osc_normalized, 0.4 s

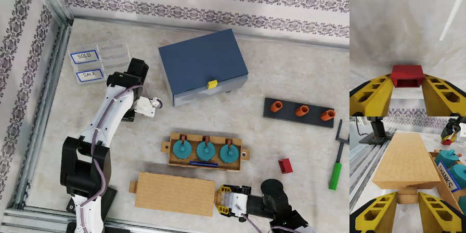R 167 -61 43, 5 87 -49, 100 -2 7, 36. L 421 283 30, -1 23 -97, -100 -2 0, 46. Camera 188 83 946, 24 3 -97, 13 -99 0

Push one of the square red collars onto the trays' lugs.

[0.014, -0.069, 0.206, 0.058, -0.123, 0.086, 1.00, -0.129, -0.086, 0.140, -0.462, -0.057, 0.027, 1.00]
